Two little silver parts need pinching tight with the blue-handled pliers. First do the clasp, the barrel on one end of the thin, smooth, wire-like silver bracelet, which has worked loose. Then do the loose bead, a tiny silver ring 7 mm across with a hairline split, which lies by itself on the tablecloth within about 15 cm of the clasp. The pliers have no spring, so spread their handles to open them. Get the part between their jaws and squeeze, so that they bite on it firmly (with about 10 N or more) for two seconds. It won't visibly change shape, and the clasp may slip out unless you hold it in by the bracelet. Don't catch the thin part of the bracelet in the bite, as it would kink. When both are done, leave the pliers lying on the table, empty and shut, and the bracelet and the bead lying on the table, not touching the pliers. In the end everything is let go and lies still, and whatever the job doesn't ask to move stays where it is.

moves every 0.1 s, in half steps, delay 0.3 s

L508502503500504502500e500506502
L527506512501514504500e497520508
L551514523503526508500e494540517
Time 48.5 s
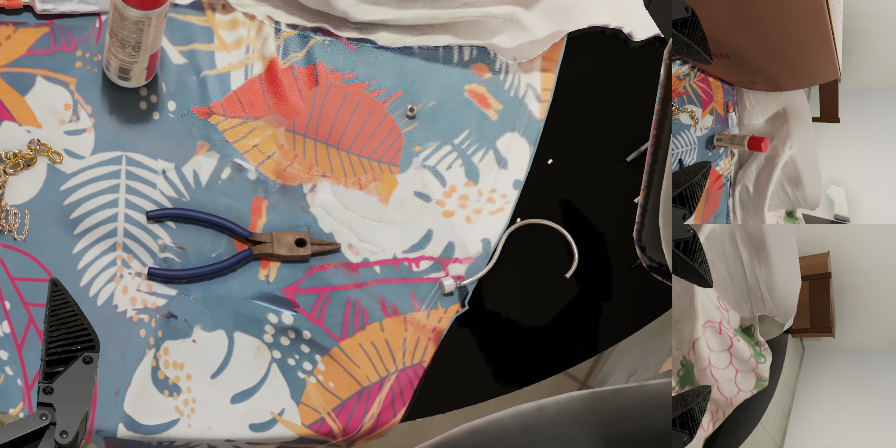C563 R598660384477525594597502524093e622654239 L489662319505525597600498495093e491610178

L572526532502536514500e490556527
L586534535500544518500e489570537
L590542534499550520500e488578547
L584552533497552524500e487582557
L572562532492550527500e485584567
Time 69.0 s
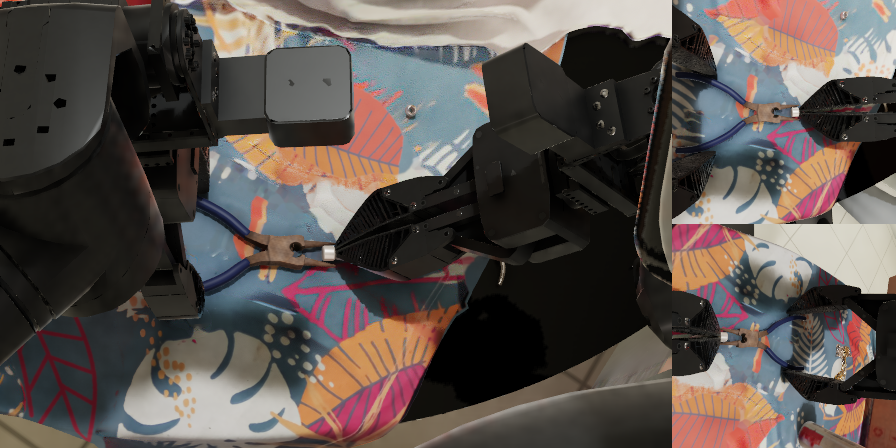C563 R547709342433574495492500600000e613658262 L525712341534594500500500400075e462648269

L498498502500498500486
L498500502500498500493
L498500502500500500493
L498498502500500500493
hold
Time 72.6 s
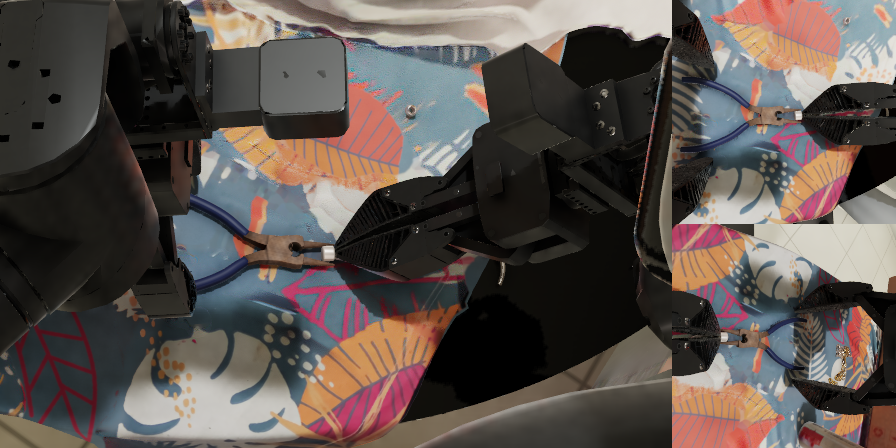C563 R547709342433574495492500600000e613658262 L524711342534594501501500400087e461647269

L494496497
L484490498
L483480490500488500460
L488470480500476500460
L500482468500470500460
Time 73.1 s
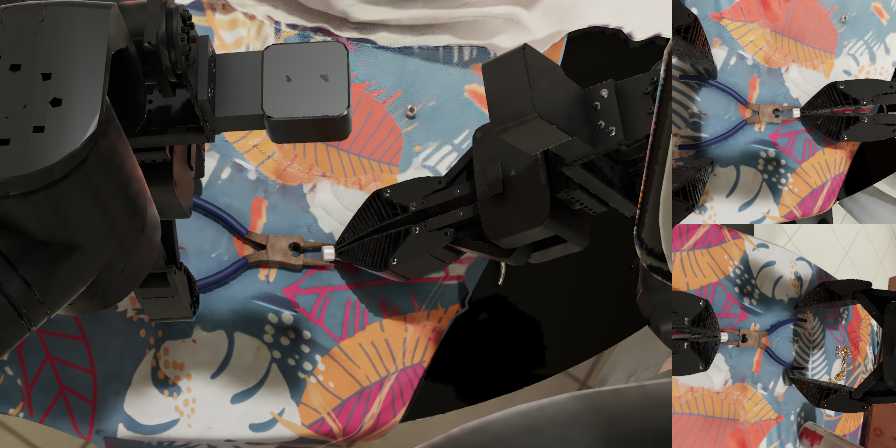C563 R547709342433574495492500600000e613658262 L524711341534594500500500400087e461648268

L504496466500466500462
L510502469498474498475
L511502475498482498485e504506484
L504508488500490500495e499502490
L501516492
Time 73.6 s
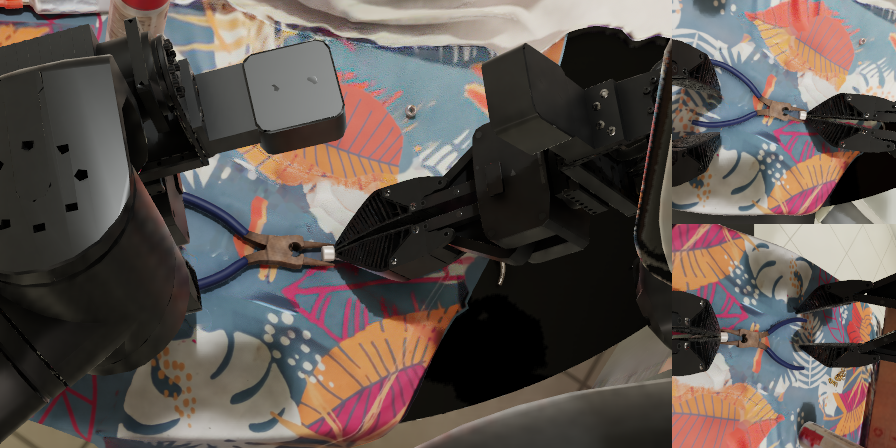C563 R547709342433574495492500600000e613658262 L522707336533594508524500403034e461649262

L498516498500500500495
L496510499500500500495
L496502503500500500477
L496500501500498500479
L496500501500498500487
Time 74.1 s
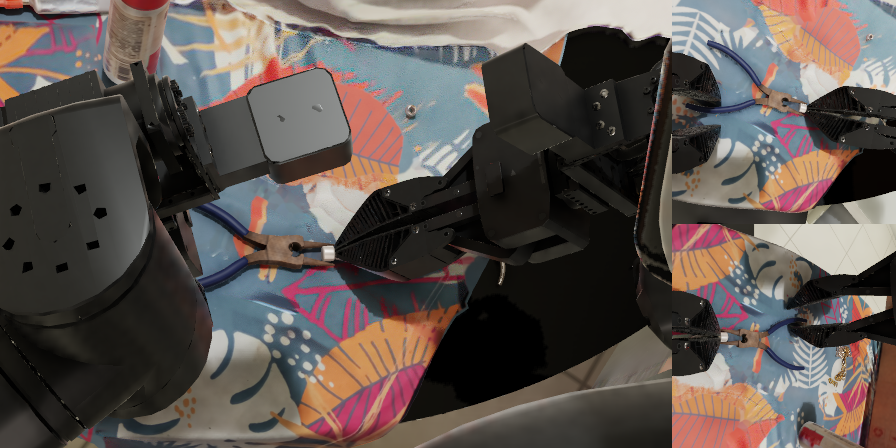C563 R547709342433574495492500600000e613658262 L523710333533594510529500404023e463650260

L496500503500498500492
L490498503500500500492
L484496502500500500492
L486496502
L486488500
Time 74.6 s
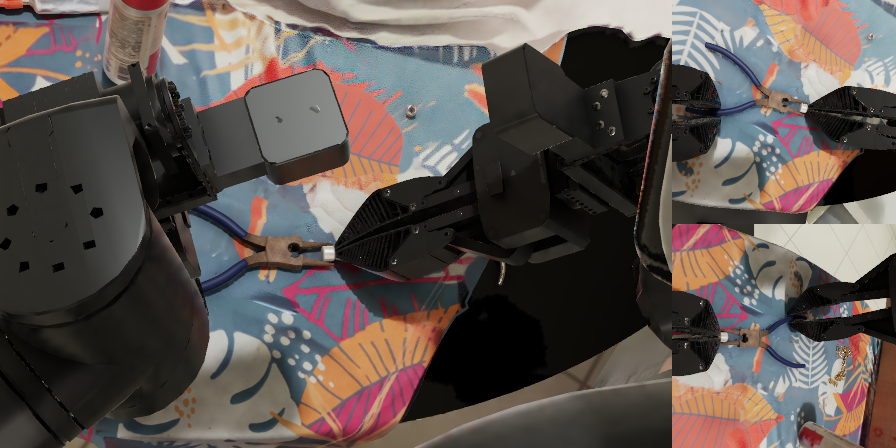C563 R547709342433574495492500600000e613658262 L523710333533594510529500404009e462650259

L480480499
L484484502
L494494501
hold
hold
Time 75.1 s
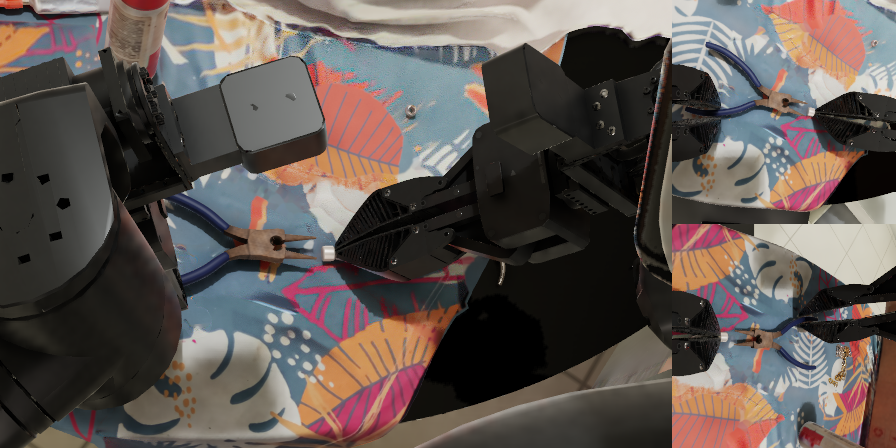C563 R547709342433574495492500600000e613658262 L519707333533594510529500404009e460649259

R508490503504504503500e501500490
R528466514513512506500e503500464
R559434524525522507500e505498432
R585410525531530506500e504492412
R603406517534532502500e504486406
R598416509531528498500e503484416
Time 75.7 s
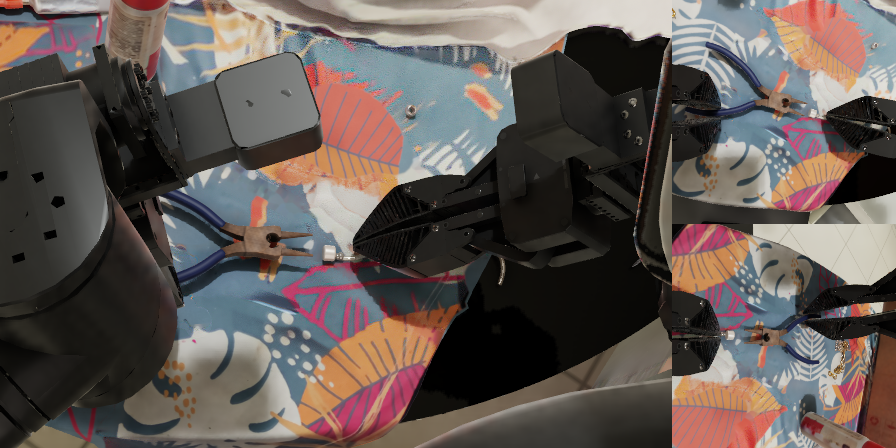C563 R551705343432573503498494600000e613657257 L519707333533594510529500404009e460649259

R568442501518518498500e501486444
R528472500508508499500e499494476
R506488503
R498492502
R496492501
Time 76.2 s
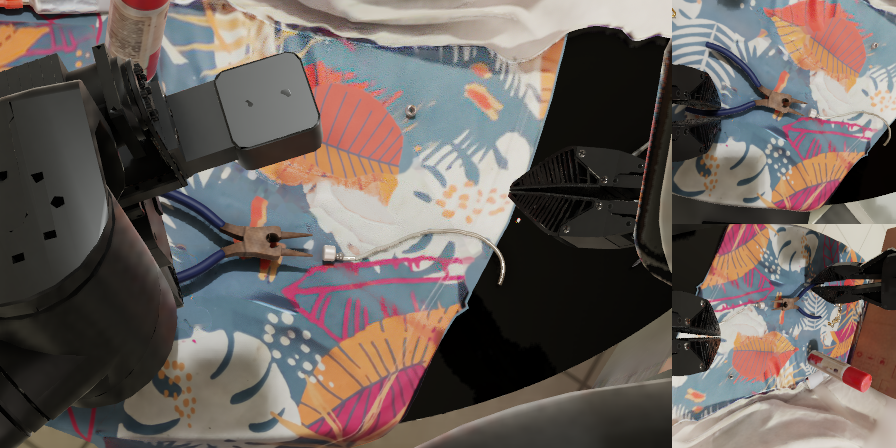C563 R571688346436569532518473594000e615655240 L519707333533594510529500404009e459649259

R496492503
R498494502
R498496502
hold
hold
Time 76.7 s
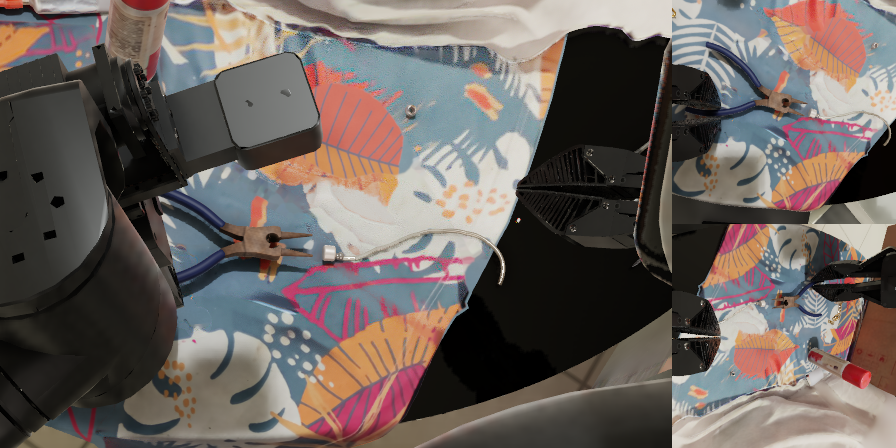C563 R572687346436569534519472594000e614654239 L519707333533594510529500404009e460649259

hold
L515498524500496500492
L530496548500492500492
L544496562500492500492
L547500561500492500492
L540500550500494500492
L534500545500494500492
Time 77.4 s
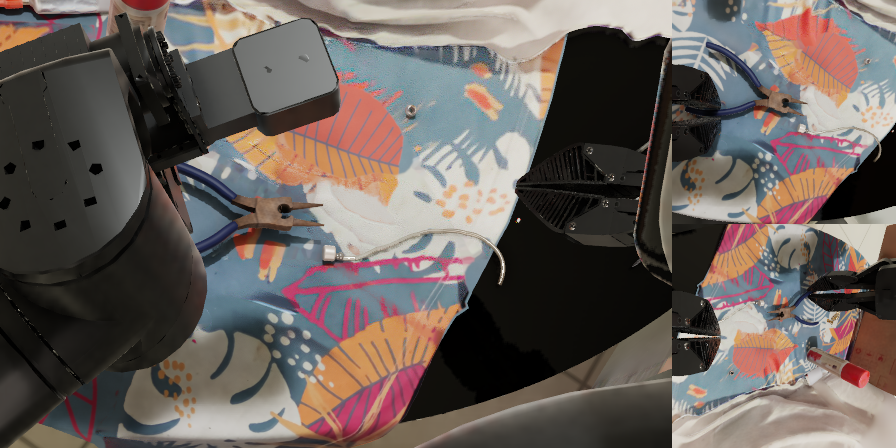C563 R572687346436569534519472594000e614655239 L522707340532594511533500406009e464650265

L531502542500494500492
L527500538500494500492
L522500529
L519502523502498500492
L516506516502498500492
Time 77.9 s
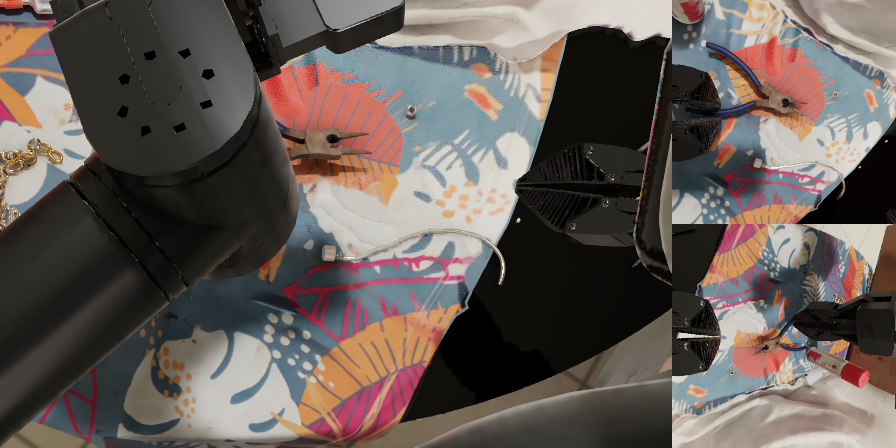C563 R572687346436569534519471594000e614655239 L530706352531594513539500408009e474650276

L513508512
L511508511500498500492
L511508511
L511506511
L508506513500498498492
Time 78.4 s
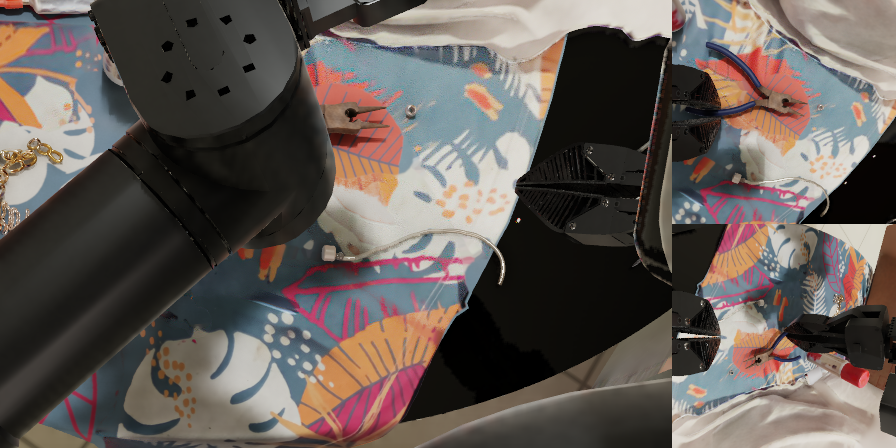C563 R572687346436569534519471594000e614655239 L534707357531594514541501409009e479650280

L507504511
L503502504
hold
hold
hold
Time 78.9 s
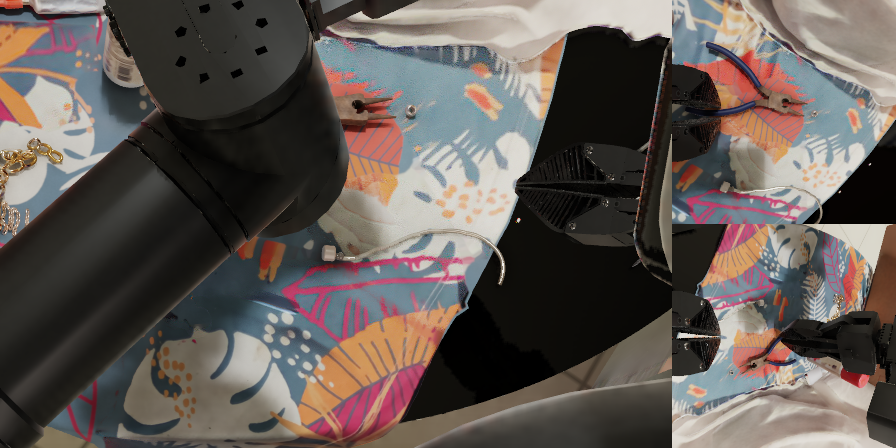C563 R572687346436569534519471594000e614655239 L535709359531594515542500409009e482650281

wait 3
L506502499
L512504500
L518504500
L520502501
L516500500
L510502501
L506504501
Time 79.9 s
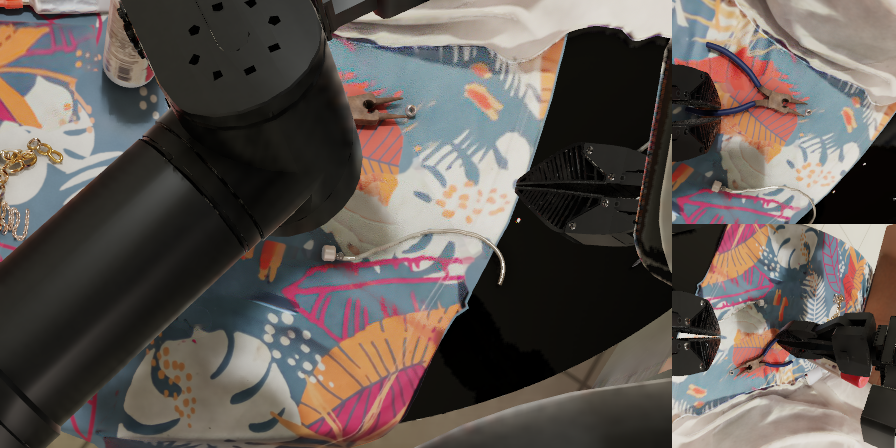C563 R572687346436569534519471594000e614655239 L538709360531594515543500410009e484650281

L504504499
L504504499
L502502498500502502514e493494509
L503502496498502500512e493494509
L498496500497500506520
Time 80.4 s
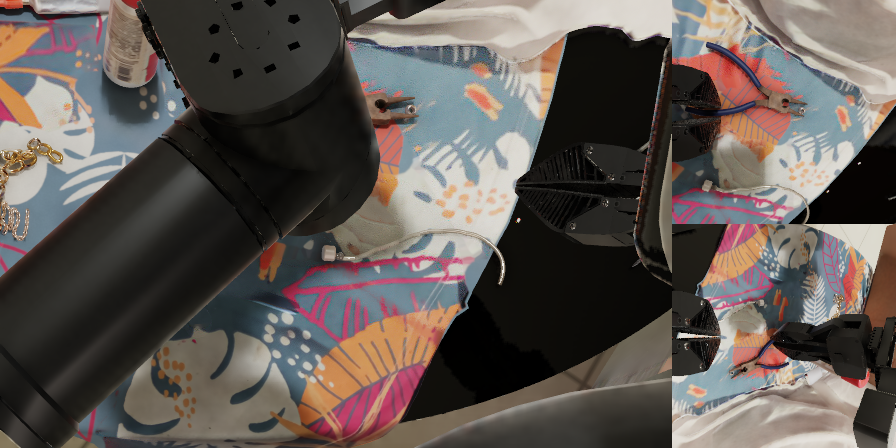C563 R572687346436569534519471594000e614655239 L540710360531594515543500410009e485650282

L498492500494500511514
L506488499491502521538
L504488501488502529533
L506492503493504519523
L499496504499502508508
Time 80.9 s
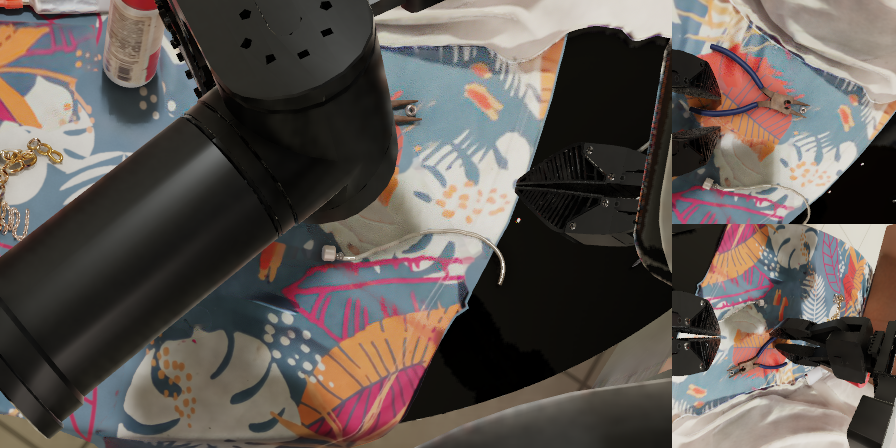C563 R572687346436569534519471594000e614655239 L539709360526596512543499410032e486648286

L496504497
hold
hold
hold
hold
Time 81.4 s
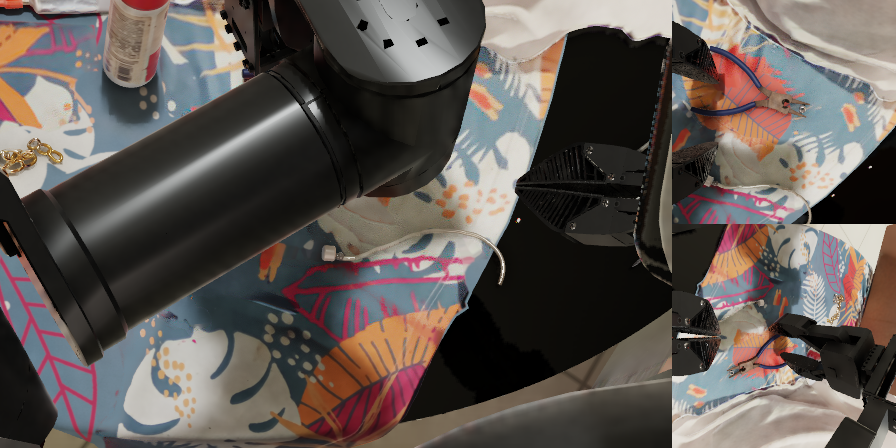C563 R572687346436569534519471594000e614655239 L540708360516598507543500410059e489643295

hold
hold
L495508507497508504531
L494516513497516510531
L493518521496520512523
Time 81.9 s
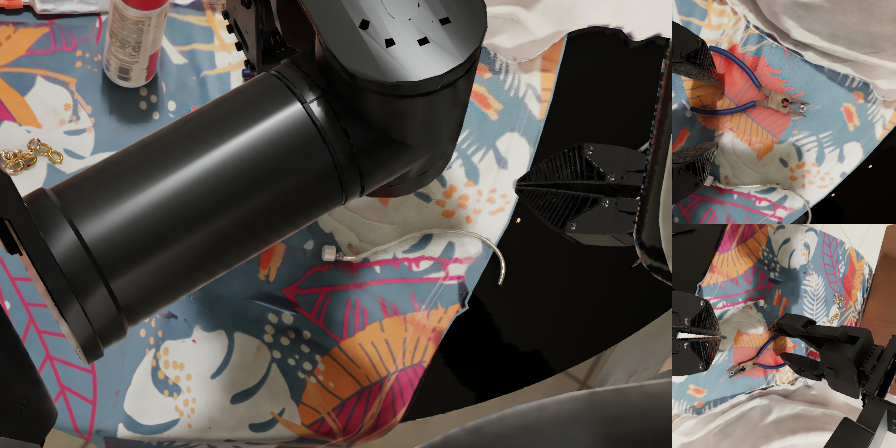C563 R572687346436569534519471594000e614655239 L540708360516598507542500409059e490642295

L495518522494522513509
L491510525496522516500
L491506523496524516500
L494502517498518512500
L494500511499512508500e499476524
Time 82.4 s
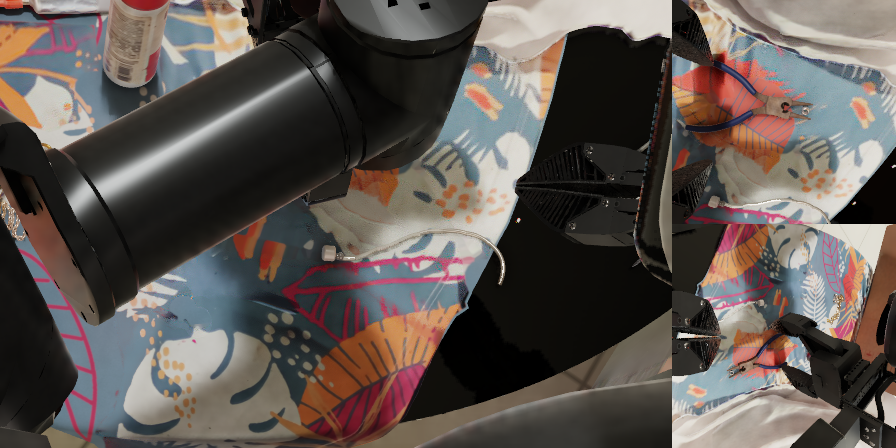C563 R572687346436569534519471594000e614655239 L538712364507600502528500404091e491639299

L499506504499508504500e496480518
L493510507
L496512499
L500512498
L504504497498500498493
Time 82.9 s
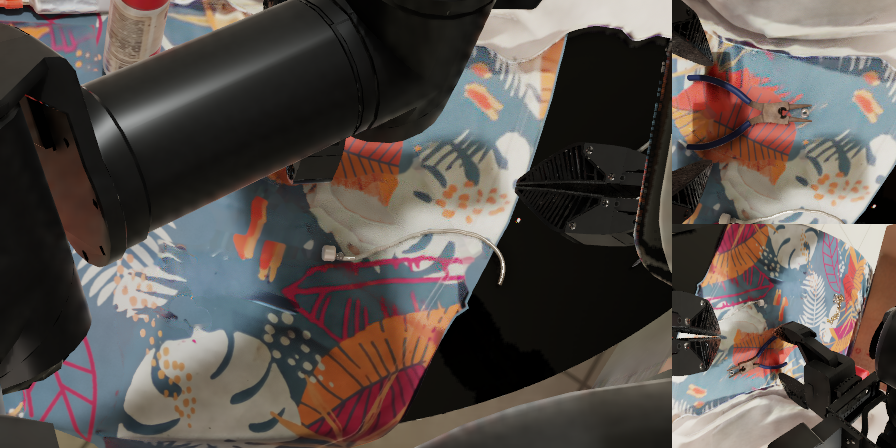C563 R572687346436569534519471594000e614655239 L537713368500600500516500401091e493634305

L504496497498500498493
L502492498498500498488
L500492500500500500491e492488511
L500492500500498500488e492486511
L498492500500500502491
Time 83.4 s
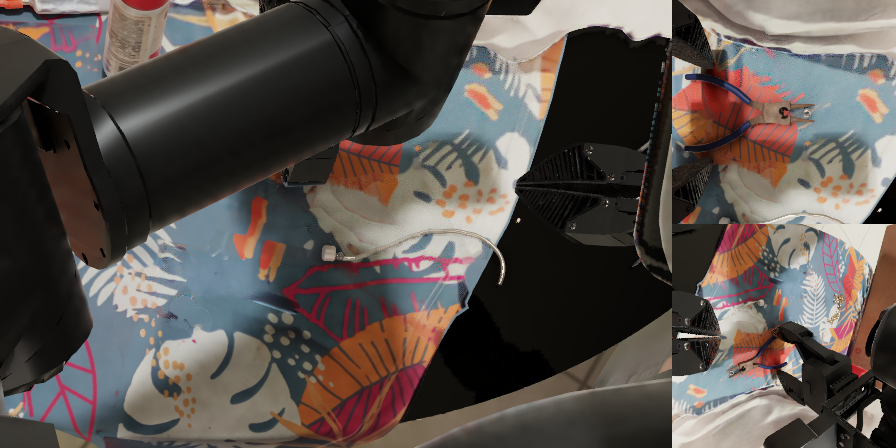C563 R572687346436569534519471594000e614655239 L537714367500600500515500401085e493634305

L500494502500502500488
L500494500500500500491
L500496498500500500486
L502498500500500500486
L500500500500500500486
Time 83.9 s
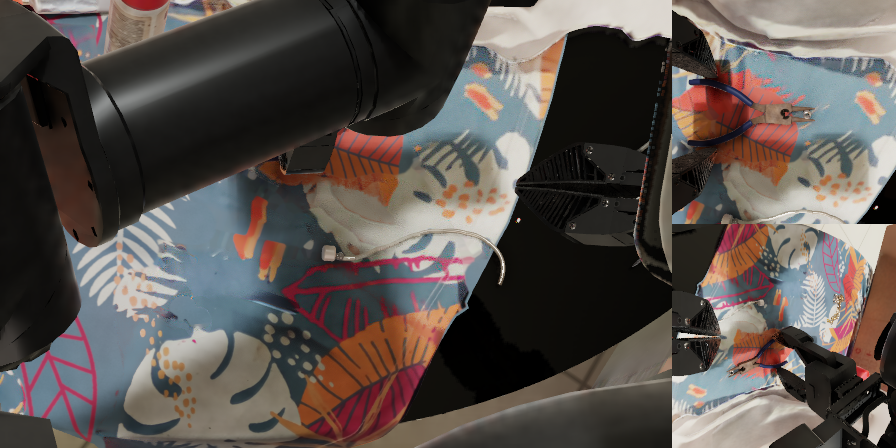C563 R572687346436569534519471594000e614655239 L537712367500600500516500401070e492632306

L500500500500500500487
L502500500500502500493
L502500500500500500493
L500500500500500500493
hold
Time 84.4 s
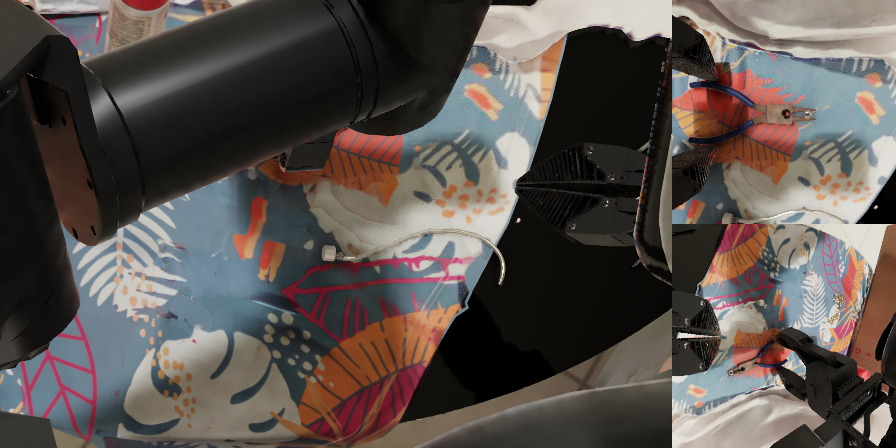C563 R572687346436569534519471594000e614655239 L537712367500600500516500401065e492632306

hold
hold
hold
hold
hold
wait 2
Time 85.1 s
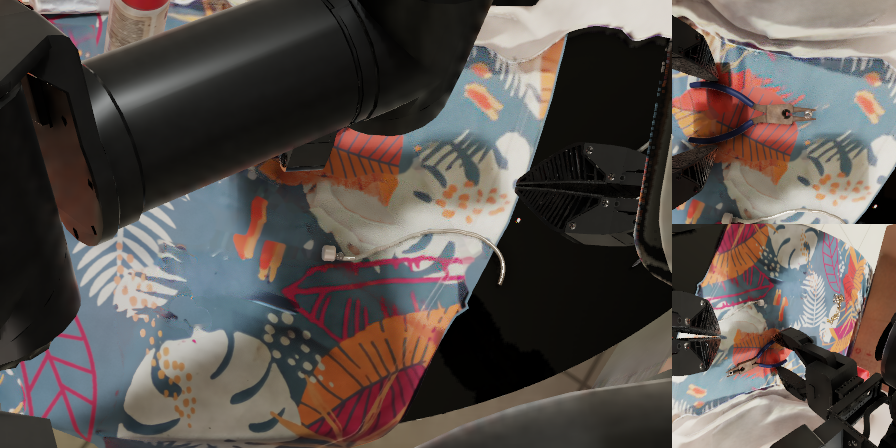C563 R572687346436569534519471594000e614655239 L537712367500600500516500401065e492632306

hold
hold
hold
hold
hold
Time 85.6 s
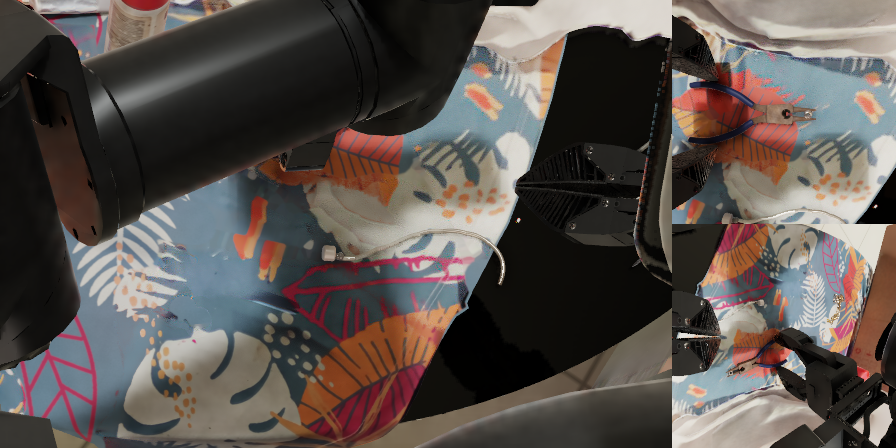C563 R572687346436569534519471594000e614655239 L537712367500600500516500401065e492632306

hold
hold
hold
hold
hold
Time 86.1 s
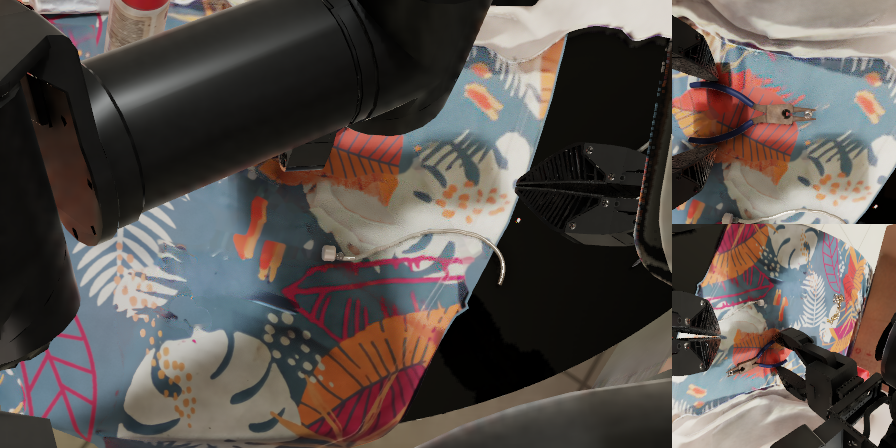C563 R572687346436569534519471594000e614655239 L537712367500600500516500401065e492632306

hold
hold
hold
hold
hold
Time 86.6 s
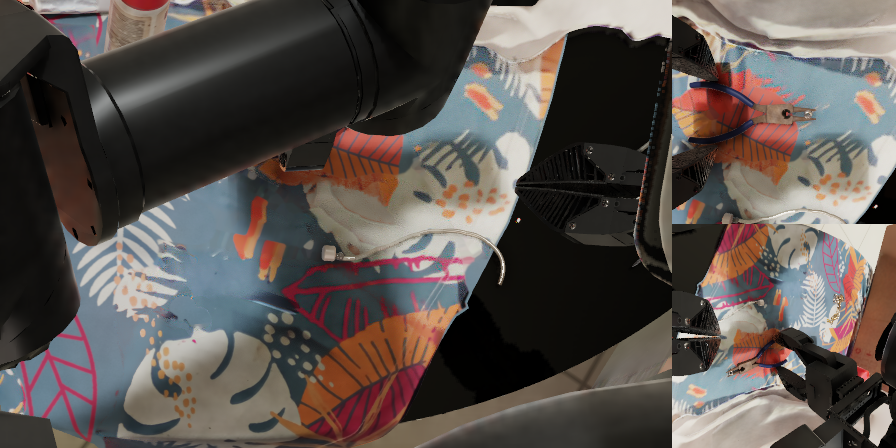C563 R572687346436569534519471594000e614655239 L537712367500600500516500401065e492632306

hold
L500498500500500500514
L500496500500500500512
L498488500500500500509
L494480501
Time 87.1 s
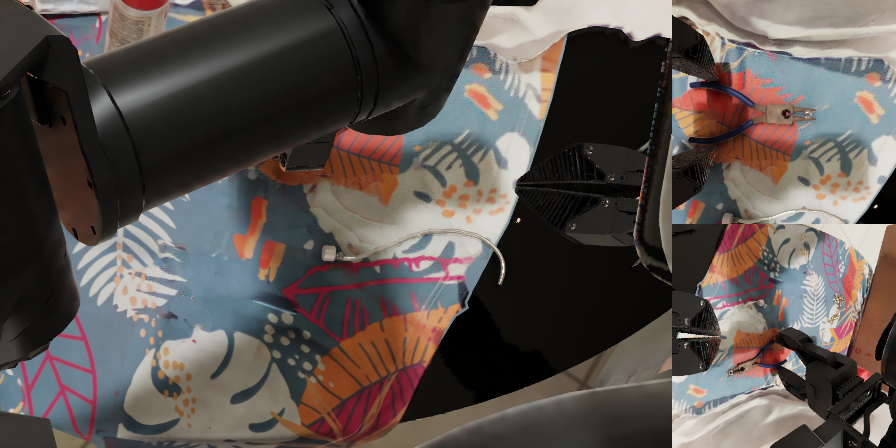C563 R572687346436569534519471594000e614655239 L537712367500600500516500401066e492632306

L490480503502500500460
L490482501502500500460
L494492499500500500460
L500498502500500500467
L500506500500500500479e497492506
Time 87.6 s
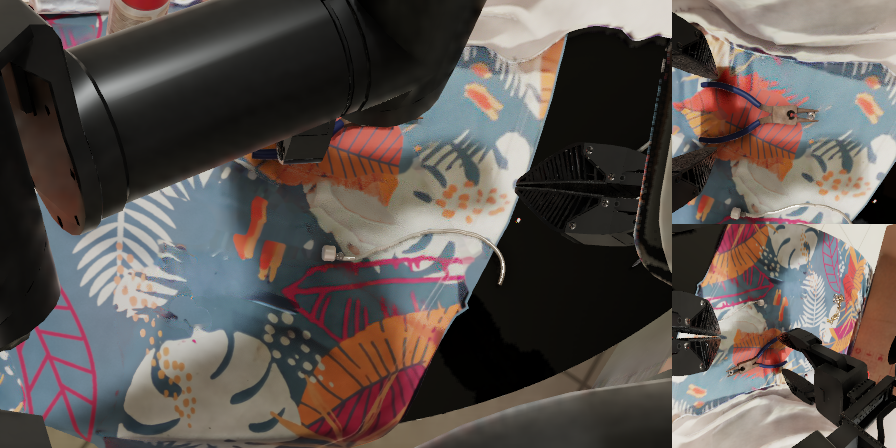C563 R572687346436569534519471594000e614655239 L536708367500600500516500401059e490631307

L500512500500500500489e499494504
L498510502500502502504
L500512500
L502508498500500500519
L502504498500500500516
